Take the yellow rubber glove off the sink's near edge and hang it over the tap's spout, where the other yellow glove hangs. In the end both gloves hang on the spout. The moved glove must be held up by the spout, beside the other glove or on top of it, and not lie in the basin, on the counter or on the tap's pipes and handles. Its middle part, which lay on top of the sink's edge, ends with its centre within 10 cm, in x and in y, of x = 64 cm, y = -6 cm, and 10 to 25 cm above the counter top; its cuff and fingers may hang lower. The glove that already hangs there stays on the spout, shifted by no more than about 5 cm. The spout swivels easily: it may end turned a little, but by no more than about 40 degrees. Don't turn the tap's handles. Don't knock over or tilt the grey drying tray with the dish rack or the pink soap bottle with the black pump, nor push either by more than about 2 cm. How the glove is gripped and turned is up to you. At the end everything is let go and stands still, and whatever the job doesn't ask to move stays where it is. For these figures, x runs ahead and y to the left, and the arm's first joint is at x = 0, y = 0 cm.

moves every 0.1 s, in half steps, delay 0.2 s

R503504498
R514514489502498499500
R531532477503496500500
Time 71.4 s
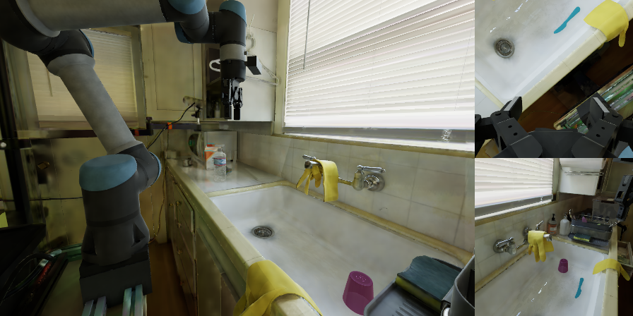C510 R496501401500600499473499404085

R544552462504494499500
R555570450504492499500
R560586433508490497500
R564600418508488497500
R559608404509486496500
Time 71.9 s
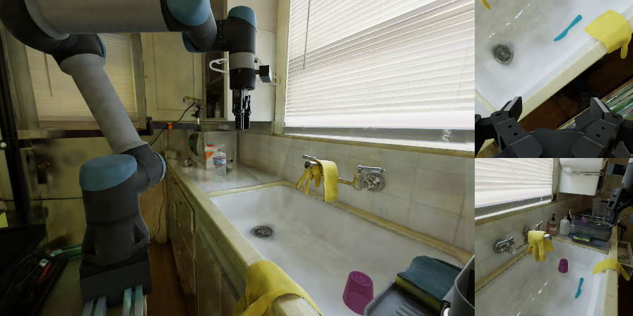C510 R506512392502600502478503402085

R550616393507484492500
R539622384507484492500
R525626379504484489500
R510626376504484489500
R494624378502484486500
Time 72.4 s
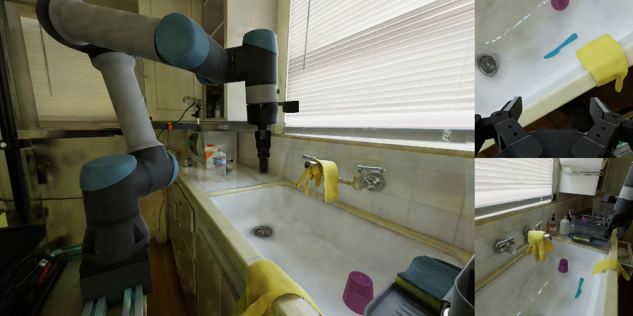C510 R518538367508599508490509401085

R479618384502484486500
R466610393499484486500
R456600406499484486500
R449590418495486486500
R447582432495486486500
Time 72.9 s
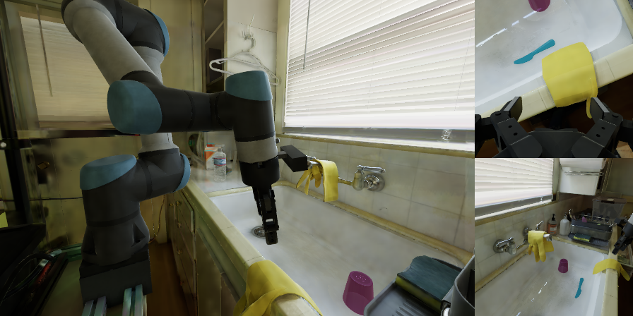C510 R514563341519598510504509401085

R447570445493488488500
R449558458494488489500
R455546469494492492500
R463536477495492494500
R470528487496494495500
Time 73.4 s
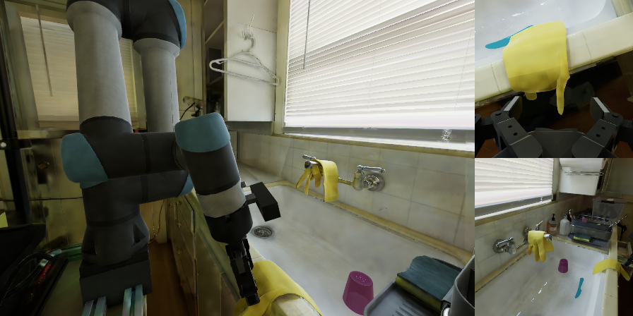C510 R503578328528596507515503401085

R481516494
R491510502
R496504505
R496504505
R496502505
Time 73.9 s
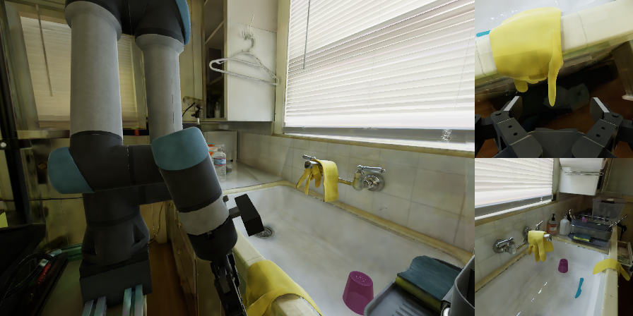C510 R500581325530595505517500401085

R498504504
R498502504
hold
hold
hold
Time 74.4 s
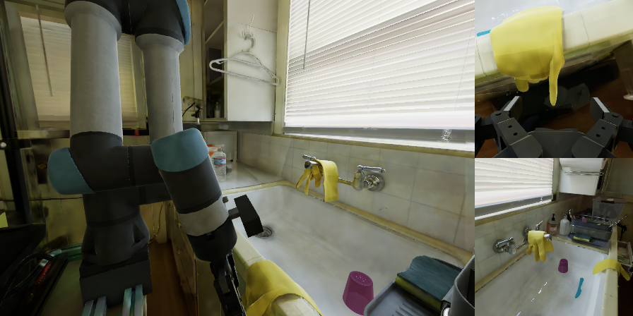C510 R500581326530595506517501401085

hold
R504512502499502498460
R506524505499502498460
R508532507500502500460
R506524505500502500460
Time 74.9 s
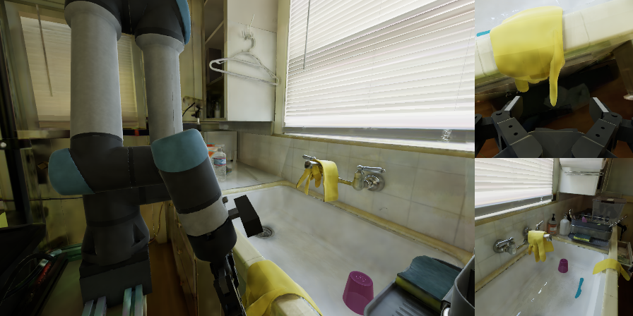C510 R500583326530595505516500401070

R508524504500502500473
R508526504500502500486
R509532506
R507524502
R507522502
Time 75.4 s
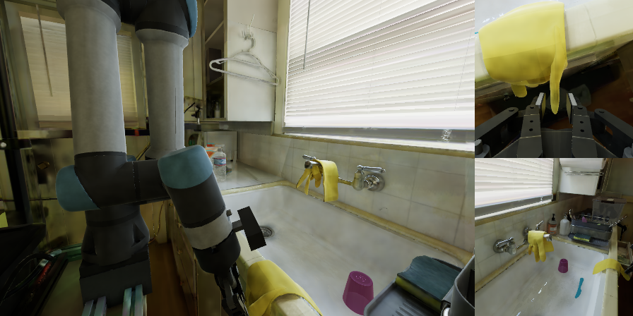C510 R502590327530595505515500401028

R507522502
R507522502
R506516501
R502506499500500500472
R502502499500500500472
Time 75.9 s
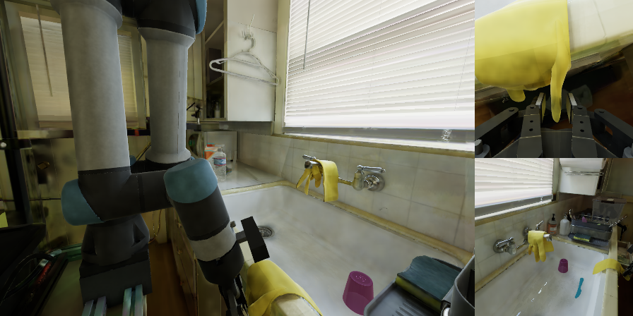C510 R503594327530595505515500401028

R500500497498500501473
R502500499498500501488
R502500499500500500491
R502500499500500500491
R502500499500500500491
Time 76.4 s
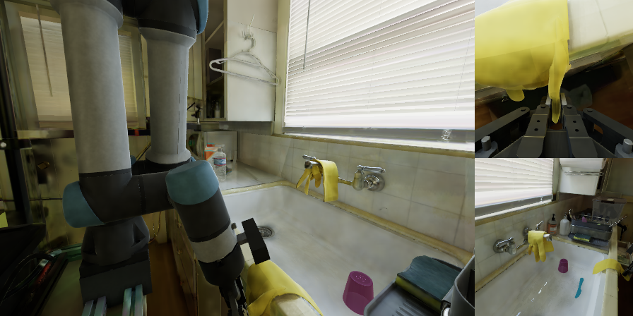C510 R503594327530595505515500401009

hold
hold
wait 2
R500484500
R500470500
R499442498
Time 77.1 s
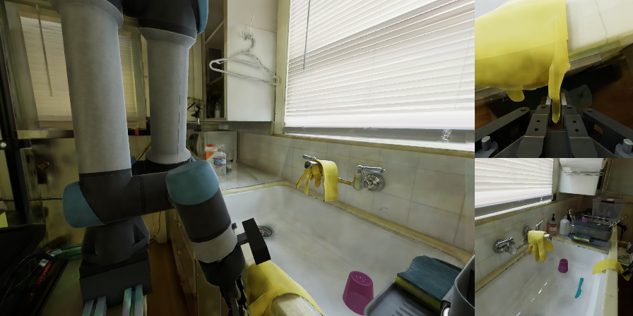C510 R503593327530595505515501401009

R500428497
R500404497498500501492
R502396499498502504492
R502380499498504507492
R503372500498504511492
